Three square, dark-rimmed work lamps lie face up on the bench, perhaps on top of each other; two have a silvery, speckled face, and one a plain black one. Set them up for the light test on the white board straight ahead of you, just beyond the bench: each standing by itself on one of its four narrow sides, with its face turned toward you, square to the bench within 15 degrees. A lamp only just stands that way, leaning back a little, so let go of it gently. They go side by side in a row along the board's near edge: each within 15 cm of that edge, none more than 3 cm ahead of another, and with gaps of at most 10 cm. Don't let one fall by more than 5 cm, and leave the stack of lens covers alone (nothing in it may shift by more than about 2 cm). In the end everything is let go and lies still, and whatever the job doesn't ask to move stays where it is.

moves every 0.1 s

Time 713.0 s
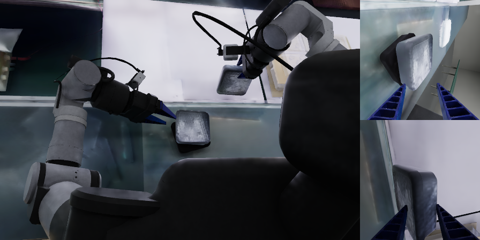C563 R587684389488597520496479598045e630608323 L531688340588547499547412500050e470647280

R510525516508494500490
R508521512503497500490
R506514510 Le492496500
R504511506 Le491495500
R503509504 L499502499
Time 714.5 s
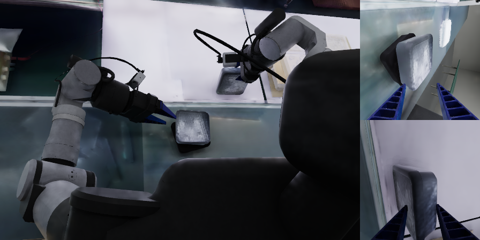C563 R589694394487596524492475596045e629611323 L531688340588547499547412500050e468646280

hold
hold
R500500500501500500514 L502504500
R500500500501500500512 L505509500
R500501499500500500510 L511517500500499500500
R501502499 L515523500
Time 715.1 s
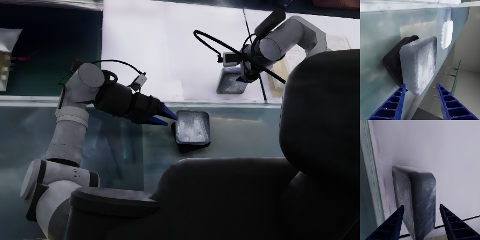C563 R589693395487596525492474596055e630610322 L533692341588547500547412500050e470647281

R501497498 L515523499499499499500
R501492496 L514520499
R504481495 L513513500
R506472493e516481499 L512508499
R515467491e525478495 L510505500
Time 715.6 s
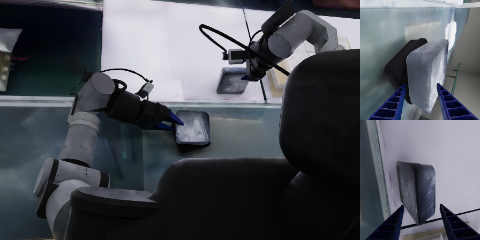C563 R591687392487596525493474596056e634607322 L539700341588547501547412501050e474648282

R525468488 L509504499
R536471484 L507503499
R541472482 L506503498
R541475484 L504503498500500500491
R537478486 L503503498500500500492
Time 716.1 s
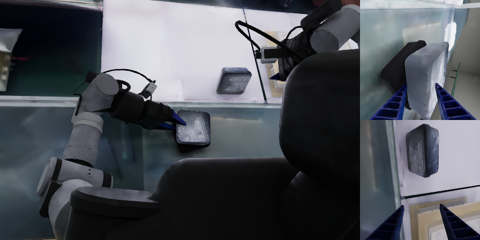C563 R609672385487596525492474596056e651596313 L541700341588547501547412501045e476648282

R525485489 L502502498500500500475
R516490493 L502502498500500500475
R506496496 L502502498500500500476
R503499499 L501502498e496499499
L501497498e494499498
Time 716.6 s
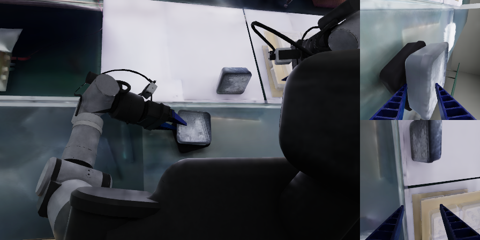C563 R617668382488596525492474596056e657593308 L542700342589546502546411501045e475648282

L500493497
L500484498
L501477500
L502484501
L501492501
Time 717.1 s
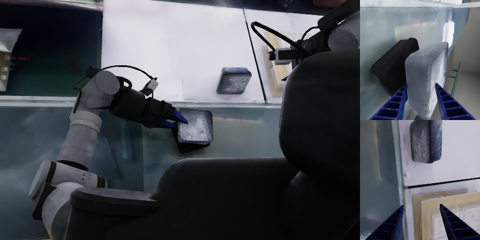C563 R617668381487596525492474596056e657593308 L541695340588548501547412501045e473648280

L501497501
L501496501
L501496501
L501497501
L500498501
hold
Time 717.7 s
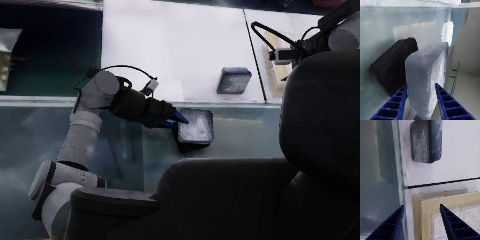C563 R617668381487596525492474596056e657593309 L542695340588547501547412501045e472648280

hold
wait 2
R495503496496503502500 L500497502500503503490
R489507492492507505500 L500494503500507506490
R478513484485514510496 L500488506502515513490
R470518478480519513500 L499485508502520518490
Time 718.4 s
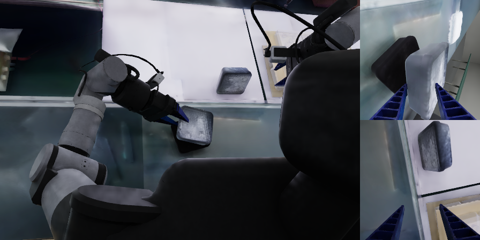C563 R610672376480597512508490599054e653596311 L541691342581558490557418492045e474642289

R465522475477522515495 L495479517505523520490
R464523474475524516500 L489480521506524521490
R466524473473524516500 L483481526508524521490
R466524473473524516500 L482483528509524520490
R466523474474525516500 L481486529511524519490
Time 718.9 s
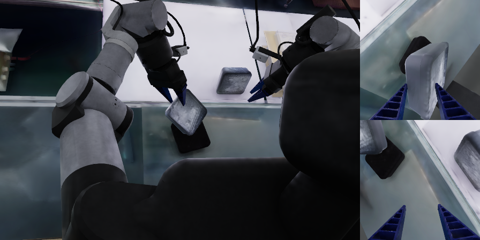C563 R593682364454587485541536584050e644606316 L535683352550582473570443458045e484621313

R466524473474525516500 L480487529512524519490
R466524472474524516500 L481489527514523518490
R465525472474524516500 L482489526515523517490
R466524473476522515500e488540482 L482494525517524515490e500487503
R467524474478520514500e489539479 L485496525518524513490
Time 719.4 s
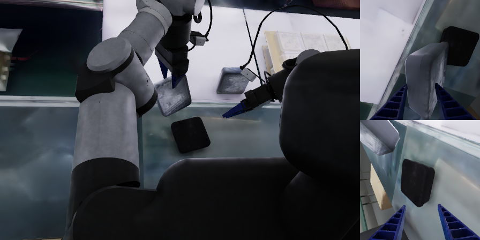C563 R573694349421557479550581532050e638625310 L526678368511598486552482416045e495606319

R475516481484515511500 L481504523520525512490
R484512487489510507500 L485509522520525510490
R492504495495505503500 L486517520519523508490
R497502497 L487520521518522506490
L486522521512515504490
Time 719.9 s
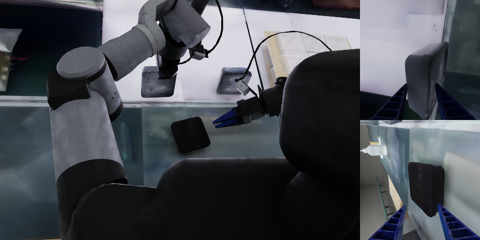C563 R567698344414548482546588515050e636632306 L519683379499599517517517403045e483610317

L486522522508509502490
L488519521504504501490
L489518516
L493513511
L495508508
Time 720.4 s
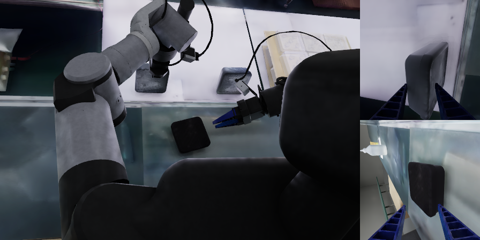C563 R567698344414548482546588515050e636632306 L515693388500597523509523403045e485613316

L496506504
L498506502
L498504501
L498504501
L497502501
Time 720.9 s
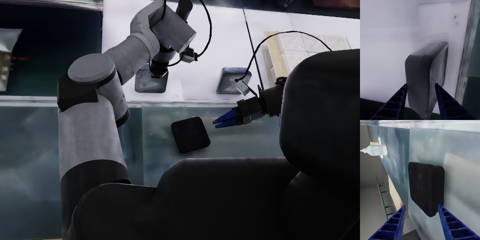C563 R567698344414548482546588515050e636632306 L515694388500597523509523403045e486614316

L498502500
L498502500
L498502500
L498502500
L498502500
L498502500
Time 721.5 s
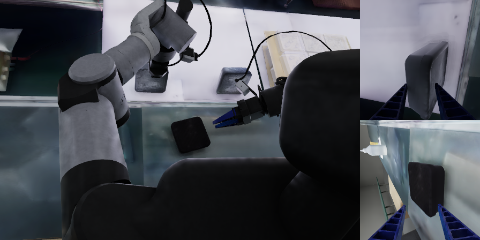C563 R567698344414548482546588515050e636632306 L515694389499597524508523403045e487614316

L498502499
R498504499 L498502499500500501514
R496509499 L498502499500500501512
R491517497501499500500 L498502499500500501510
R489522496
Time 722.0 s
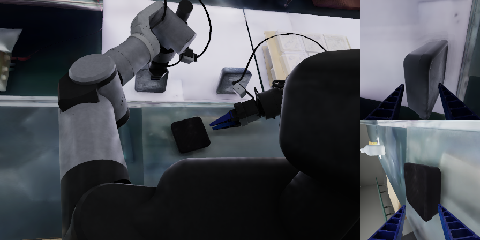C563 R565703343414548482545588516050e633634306 L514695389499597524508524403055e486614316

R488522496 L500494499
R489520497 L501489498
R489514497 L498479495
R490509496e485503503 L497470493
R490504497 L486466488
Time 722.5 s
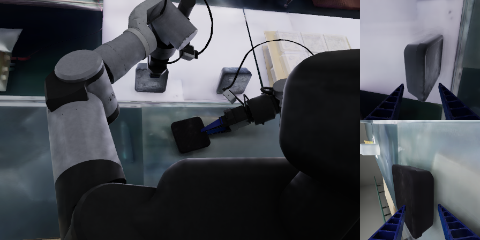C563 R560710342414548482546587516050e625636308 L513688386498597523508523403055e482612316

R489501497e496502499 L477466483
R491501496 L465470478
R494501496 L463472476
R497501497500499500491 L463475478
R499502498500499500491 L468478480
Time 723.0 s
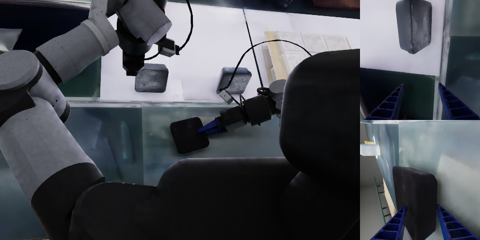C563 R557711341414548482546588516046e625637307 L495672375498597523508523403055e460606308

R499501499500499500474 L477484486
R499500499500499500476 L485489491
R499500499500499500476 L494494496
R499500499500499500476 L497497499
R499496499
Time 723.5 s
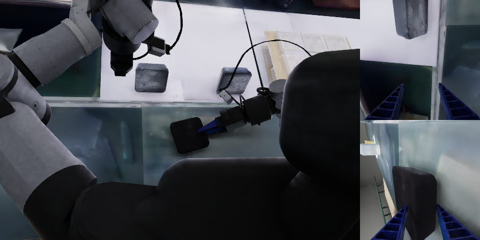C563 R557711341414548481546587516045e625637307 L489669372498597524508524403055e453604305

R499491499
R500483500
R500478501
R499485500
R498493500
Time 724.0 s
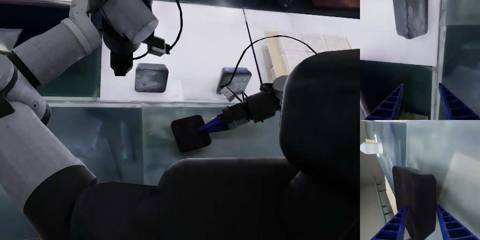C563 R557705340415549481546587517045e631636305 L489668372498597524508524403055e453604305

R499497501
R500498502
R500498502
R500498502
R500498502
R500498501
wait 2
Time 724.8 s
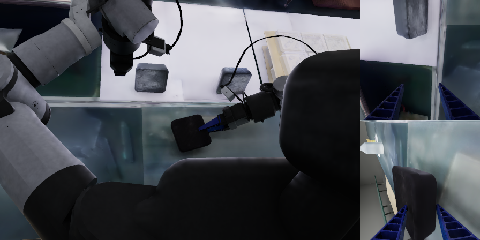C563 R557705340414548481546587516045e631635305 L489668372498597524508524403055e453604304

hold
hold
R499497501501497497490
R499495502502494494490
R497489506506487489490
R497485508509482485490
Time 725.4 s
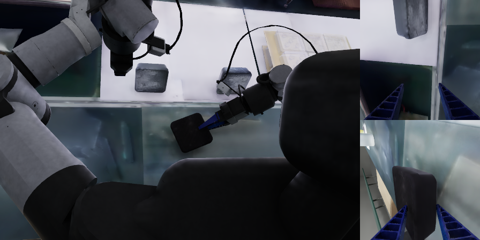C563 R557703341421556475552582523045e630632309 L489668372498597524508524403055e453604304

R495480516512479483490
R496481520513478482490
R494482527515477483490
R495484531516477483490
R496487532518478484490
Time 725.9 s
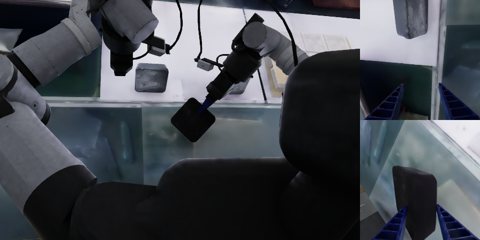C563 R555694353455583467556555562045e613616324 L489668372498597524508524403055e453604304

R496488532519479486490
R497490530519479488490
R497491530520478489490
R497493529521478490490
R495494527522478492490
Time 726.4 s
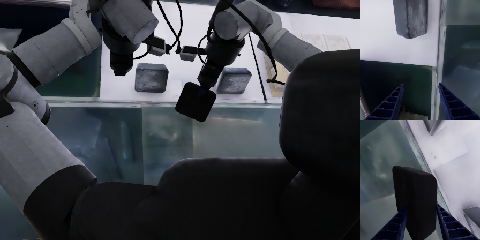C563 R553689368484598488534517593045e600605328 L489668372498597524508524403055e453604304

R496496525522477495490
R499498525523477496490e518503500
R499501526520480497490e516507499
R496504525516483499490
R499505527511489500490
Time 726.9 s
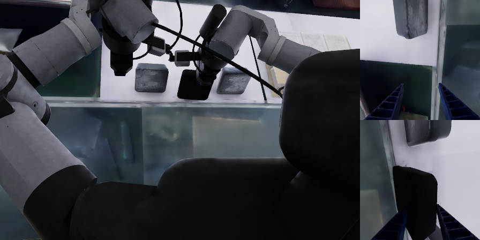C563 R551688382488597520498479598045e606606328 L489668372498597524508524403055e453604304

R503508526506494500490
R503510521
R502511515
R501509509
R501507506
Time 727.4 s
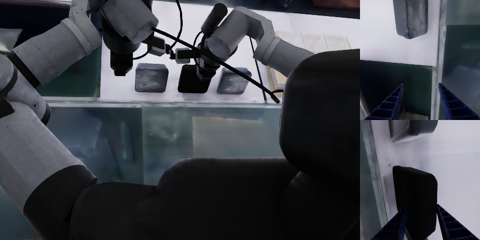C563 R552692391487596524493475596045e602608328 L489668372498597524508524403055e453604304

R500507503
R500507501
R501505501
R501504501
R501503501
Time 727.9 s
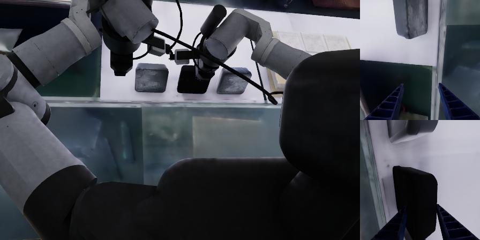C563 R552694391487596524493475596045e601609327 L489668372498597524508524403055e453604304

R501502501
R501502501
R501502501
R501502500
R502502500
R502502500
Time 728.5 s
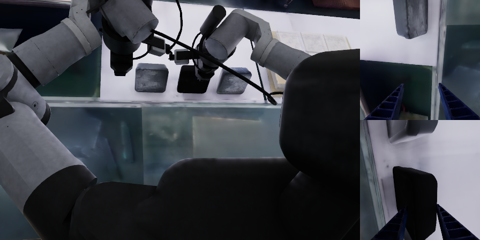C563 R552694392487596525492474596045e601609327 L489668372498597524508524403055e453604304

R501502500
R501501500
hold
R501501499500500499514
R501501499500500499512
R501500499500500499509
hold
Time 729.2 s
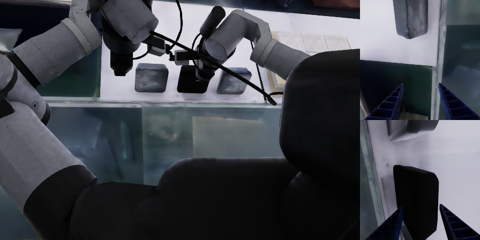C563 R552694391488596525492474596055e601608327 L489668372498597524508524403055e453604304

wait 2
R500494499
R501489498
R505476496
R508466493
R513460492
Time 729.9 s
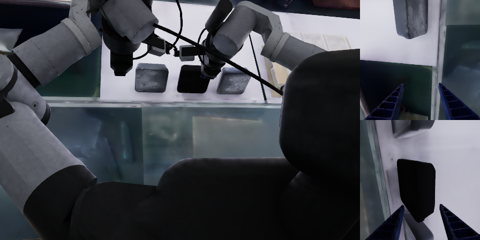C563 R555684389488596525493475596055e608604328 L489668372498597524508524403055e453604304

R517459490
R516469493
R511479495
R506490497
R502495500
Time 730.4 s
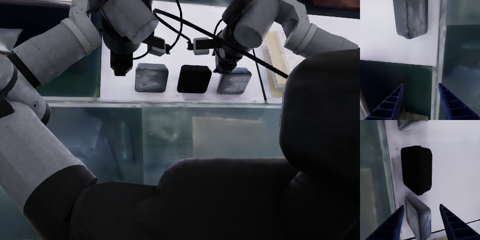C563 R561673386488596525492474596055e618598329 L489668372498597524508524403055e453604304

hold
hold
hold
hold
hold
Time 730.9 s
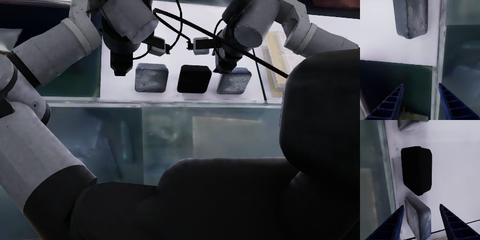C563 R561673386488596525492474596055e618598329 L489668372498597524508524403055e453604304

hold
hold
hold
hold
hold
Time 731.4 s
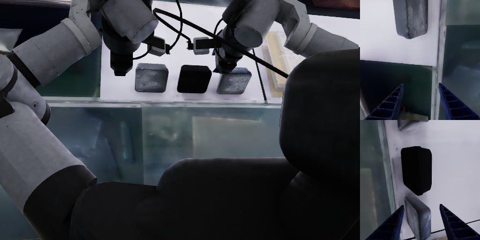C563 R561673386488596525492474596055e618598329 L489668372498597524508524403055e453604304

hold
hold
hold
hold
hold
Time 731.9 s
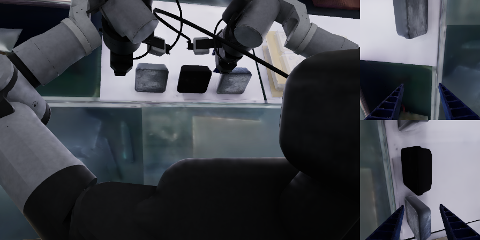C563 R561673386488596525492474596055e618598329 L489668372498597524508524403055e453604304

done
